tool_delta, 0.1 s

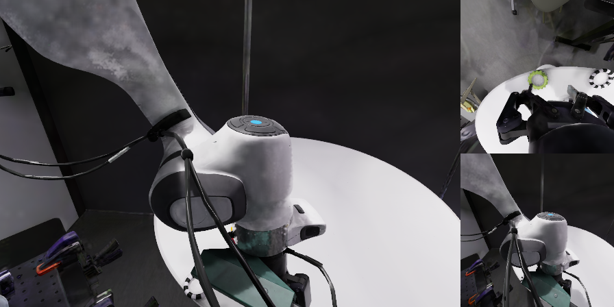R 62 448 257, 9 100 -4, -84 10 54, 88. Camera 503, 0 48 88, 100 0 0

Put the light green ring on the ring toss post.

R495481530492502497500
